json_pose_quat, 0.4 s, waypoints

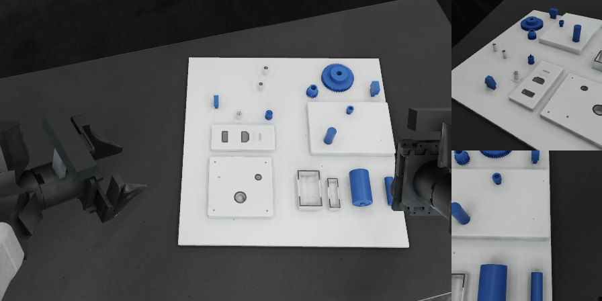R 336 -319 105, 61 -15 -78, -25 -97 -2, 32. L 483 82 109, 31 -86 -40, -95 -31 -6, 73. Camera 169 6 763, 42 -11 -90, -27 -96 -1
{"right": {"position": [0.336, -0.319, 0.105], "rotation": [0.035, 0.934, -0.124, 0.333], "gripper": 0.032}, "left": {"position": [0.483, 0.082, 0.109], "rotation": [0.301, 0.667, -0.504, 0.460], "gripper": 0.073}}

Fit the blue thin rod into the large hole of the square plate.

{"right": {"position": [0.326, -0.324, 0.083], "rotation": [0.044, 0.941, -0.139, 0.305]}, "left": {"position": [0.472, 0.076, 0.089], "rotation": [0.327, 0.673, -0.502, 0.433]}}
